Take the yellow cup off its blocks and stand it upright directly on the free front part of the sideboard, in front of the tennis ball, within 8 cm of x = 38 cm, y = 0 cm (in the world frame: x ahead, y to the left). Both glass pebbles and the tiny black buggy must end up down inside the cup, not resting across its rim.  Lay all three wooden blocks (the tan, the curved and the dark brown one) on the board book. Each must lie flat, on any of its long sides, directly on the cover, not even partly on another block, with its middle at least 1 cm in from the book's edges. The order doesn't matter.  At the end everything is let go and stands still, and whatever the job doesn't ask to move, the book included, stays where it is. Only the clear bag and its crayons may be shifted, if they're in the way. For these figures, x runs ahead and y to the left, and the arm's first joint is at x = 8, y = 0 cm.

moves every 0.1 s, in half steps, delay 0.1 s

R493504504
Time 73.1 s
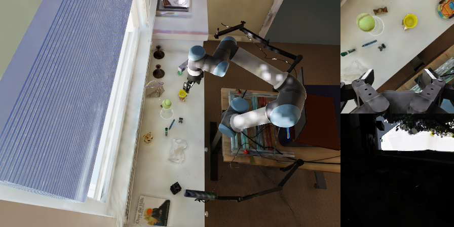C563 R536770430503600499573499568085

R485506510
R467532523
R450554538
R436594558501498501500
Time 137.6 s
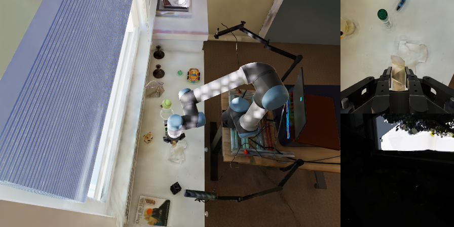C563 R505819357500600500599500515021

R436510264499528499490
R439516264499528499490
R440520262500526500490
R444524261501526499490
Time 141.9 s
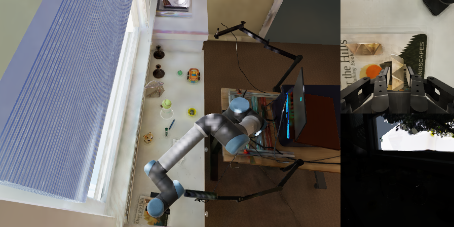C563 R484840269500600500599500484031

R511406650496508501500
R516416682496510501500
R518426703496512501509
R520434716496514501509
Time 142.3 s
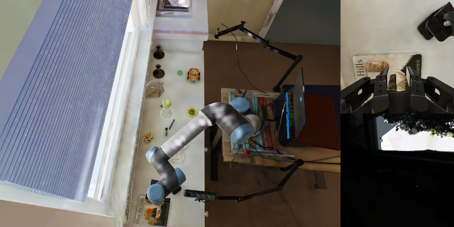C563 R485828285500600499598500481031

R521438720494514500509
R521442723493514502509
R523444724493516502500
R523444724493516502500
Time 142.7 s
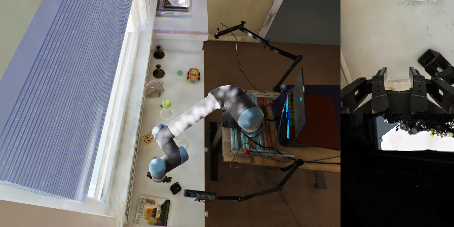C563 R487821311500600497597500475040

R523444724494518503500
R521444723494518503500
R521444723494518503500
R521444723494518503500
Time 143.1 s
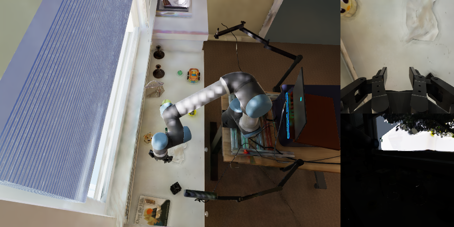C563 R489814338499600495595500468040

R523444724492518503500
R523446724492518503500
R523450724492518503500
R523452724494518503500
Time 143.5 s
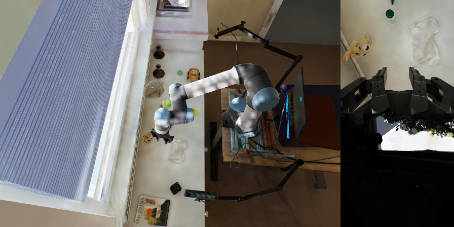C563 R490806368497600492592500461040

R524458726494518503500
R524462726494518503500
R526468727494518503500
R526474727494518503500
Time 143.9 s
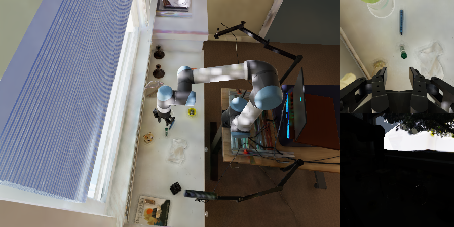C563 R492801392495599490589500455040

R526484727494518503500
R526494727494516503500
R523514724494516503500
R521532723494514503500
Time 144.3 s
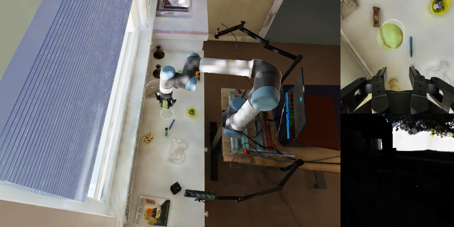C563 R494799420493599489586500448040

R518564701494514503500
R512590681496512501500
R507626637496510501500
R499654599496510501500
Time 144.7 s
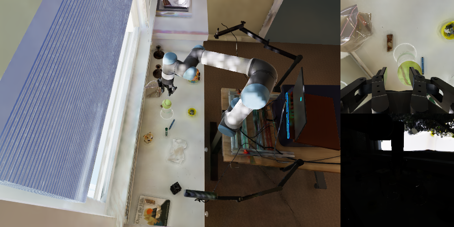C563 R496806447491599487582500443040

R495664557497508500500
R491666524
R493642504
R493618493
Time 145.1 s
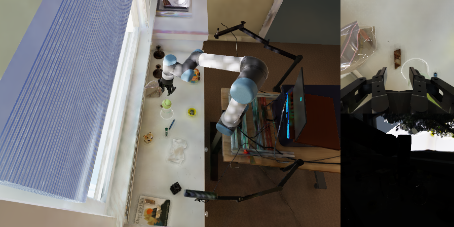C563 R495823454490599486580500441040

R497580492
R498550490
R500530492
R501516493
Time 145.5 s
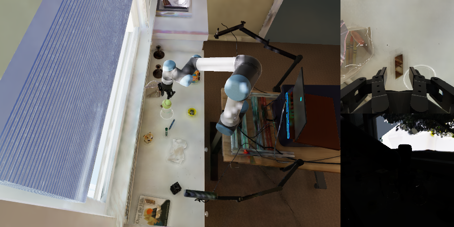C563 R495834454490599486580500440040

R501510493
R503508494
R501506496
R501504496
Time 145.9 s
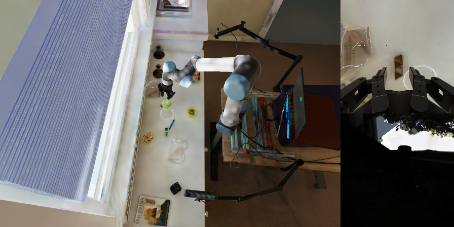C563 R495835454490599486580500440040

hold
hold
hold
hold
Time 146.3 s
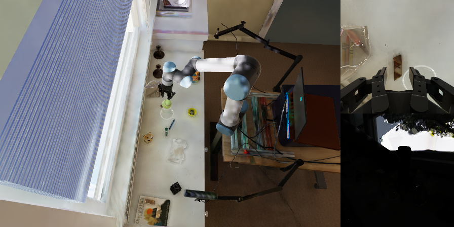C563 R495836453490599486580499440040

hold
R497518500500498503500
R494540497500496503500
R493564493
R491584492500494500500
R493578490
R494566492
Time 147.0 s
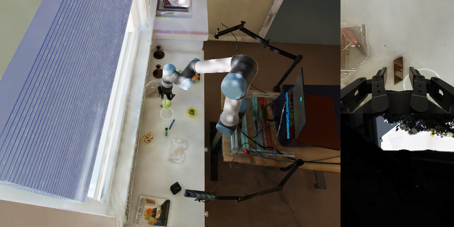C563 R494842452490598486581500441040

R497544494
R499526496
R499514499
R500508500
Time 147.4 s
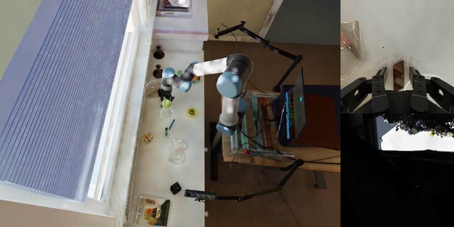C563 R493848451490598486582500442040

R500504500
hold
R501498501500500500460
R501496501500500500460
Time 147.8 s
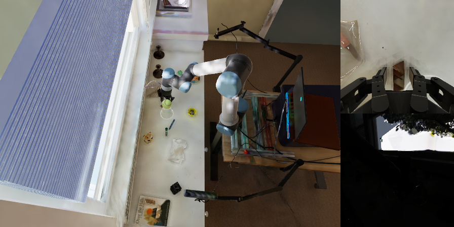C563 R493849451490598486582500442040

R501490501500500500460
R503486503
R503480503500500500471
R503474506501500501481
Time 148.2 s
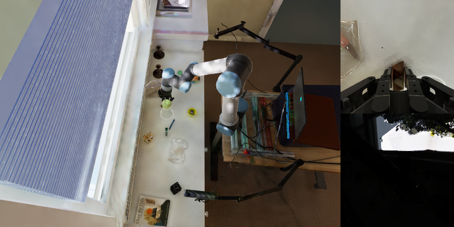C563 R494848451491598485582499443019

R502470507501502501481
R500468508501502501481
R500472508
R499478507
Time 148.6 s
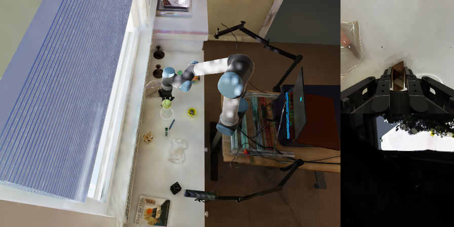C563 R494846451491599486582499442019

R499484507
R497488506
R497490506
R497492506
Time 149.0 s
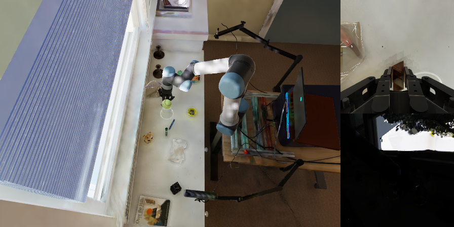C563 R494845452491599486582499442019

R499494504
R499496501
hold
hold
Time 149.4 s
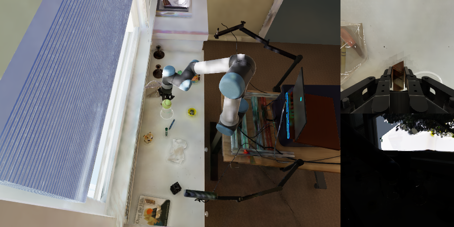C563 R494844452490599486581500442019

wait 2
R503482503
R504462504
R509416511
R513376518
R516336524
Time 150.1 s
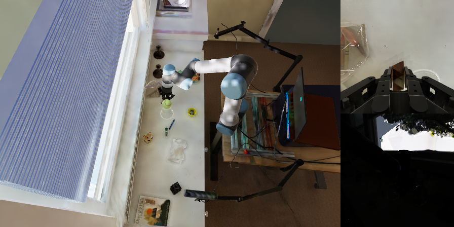C563 R494839453490599486581500442019

R520306525
R517304505500496500490
R514310483
R506338433500492500490
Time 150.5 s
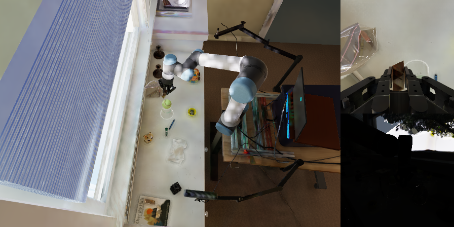C563 R496815455490599486582500442019

R498364390500492500490
R488402342500490500490
R481432307500488500490
R475462284500486500490
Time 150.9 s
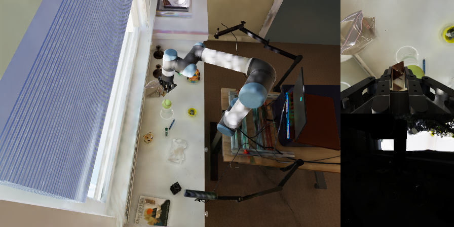C563 R496801444491599486583500445019

R471484270500486500490
R470502266500484500490
R468512262500484500490
R468522262500482500490
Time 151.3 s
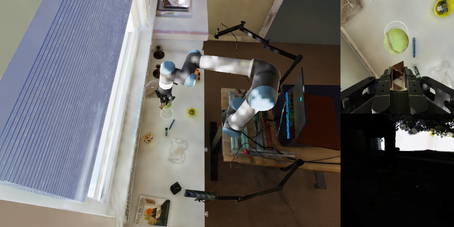C563 R492798414492599485587500450019

R467530260500482500490
R467536260500482500490
R467540260500482500490
R467542260500482500490
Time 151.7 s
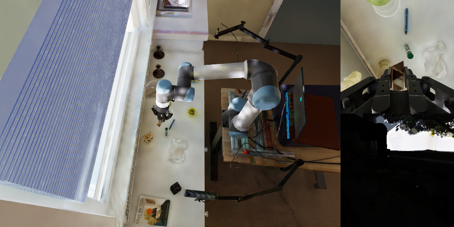C563 R488801390493599485590500456019

R467544260500482500490
R467546260500480500490
R467548260500480500490
R467548260500480500490
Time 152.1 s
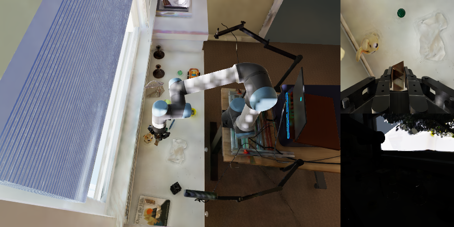C563 R484805361494599484593500463019

R467550260500482500490
R467550260500482500490
R467552260500482500490
R468552262500482500490
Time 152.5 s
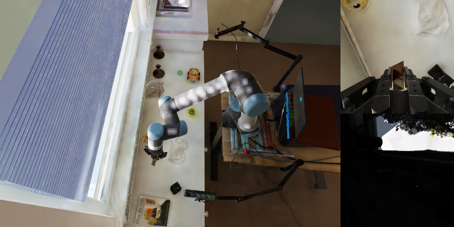C563 R480810333495599484595500470019

R468554262500484500490
R470560263500484500490
R471564264499486499490
R473580271500486497490
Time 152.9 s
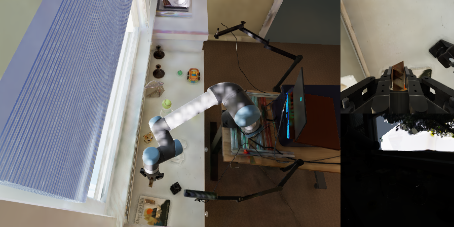C563 R475816305495598483597500476019

R474594281501488499490
R481614318501488499490
R486630353501490499490
R494632403501494499490
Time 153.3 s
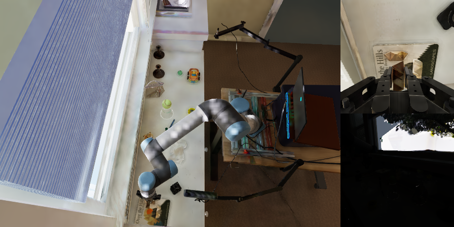C563 R472825280497598483598500481019

R497628439
R501604467
R501582484
R503556491
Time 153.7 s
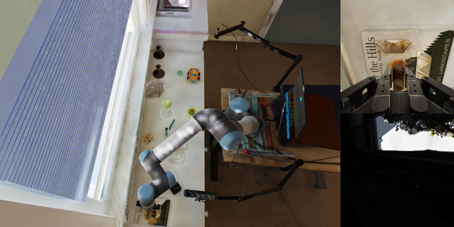C563 R471839271497598483599500483019

R504540496
R504528499
R504520499
R504518499500498500514
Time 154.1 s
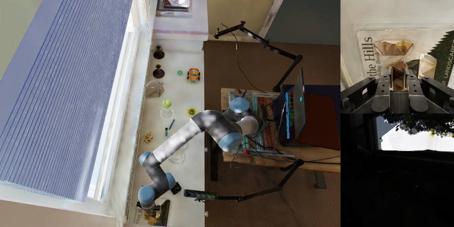C563 R471843270497598483599500483019

R504516499500498500511
R504514499500498500511
R504510499501498499511
R503506500501500499508
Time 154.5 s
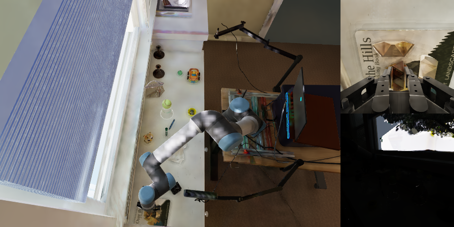C563 R471844270497598483599500484031

hold
hold
R499496499
R499494499
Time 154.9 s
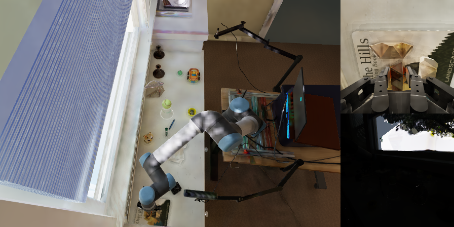C563 R471846270498599483599500484030

R499494499
R497496500
hold
hold
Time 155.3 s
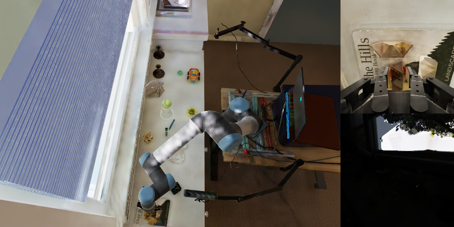C563 R471845270498599483599500484030

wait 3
R500484500
R500470500
R500436500
R500404500
R500384500
R500374500
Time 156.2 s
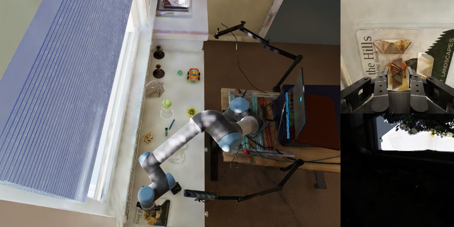C563 R471840270498599484599499484030

R500386500
R500402500
R500428500
R500452500
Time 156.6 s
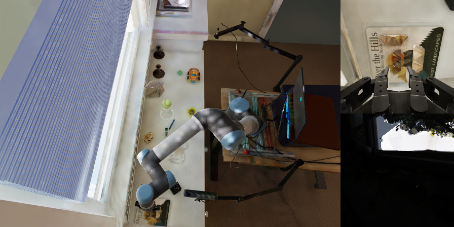C563 R471827270498599484599499484030

R500468500
R500480500
R500484500
R500488500
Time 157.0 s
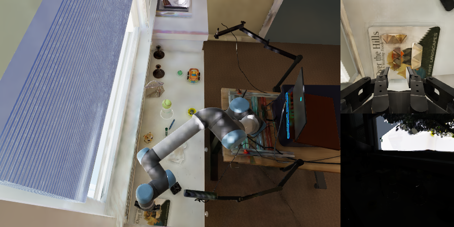C563 R471824270498599484599499484030

R500488500
R500492500
R500496500
hold
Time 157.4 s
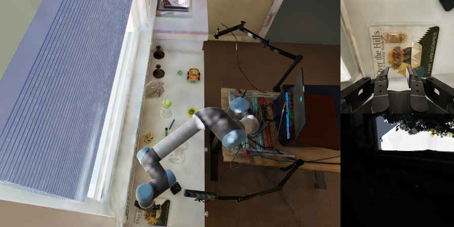C563 R471822270498599483599500484030

hold
hold
hold
hold
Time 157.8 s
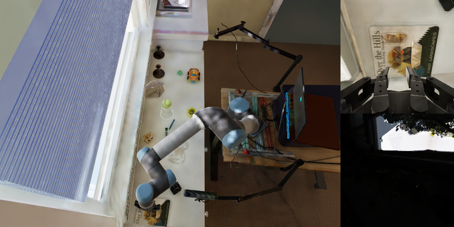C563 R471822270497599483599500484030

hold
hold
hold
hold
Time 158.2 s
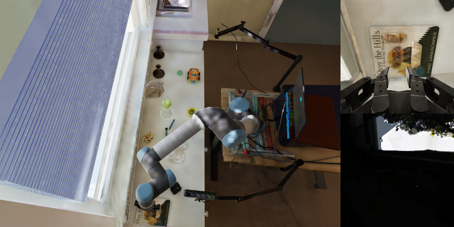C563 R471822270497599483599500484030

hold
hold
hold
hold
